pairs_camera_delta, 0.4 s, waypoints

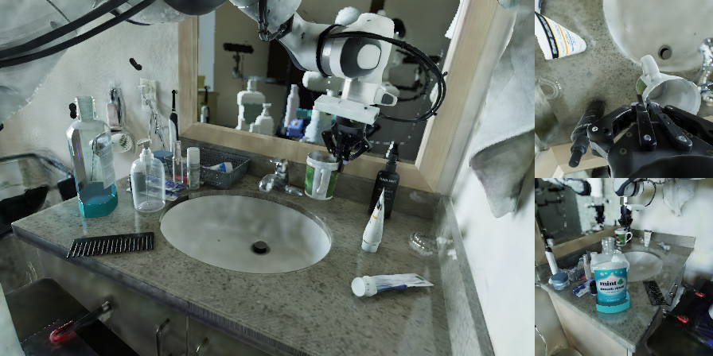R 184 -28 792, -14 90 41, -81 -35 48, 6. Camera 397, 9 -92 -39

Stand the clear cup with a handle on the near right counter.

position x=-52 y=+54 z=-150 rotation rx=-2.1 ry=+25.7 rz=+10.4 grip=-5
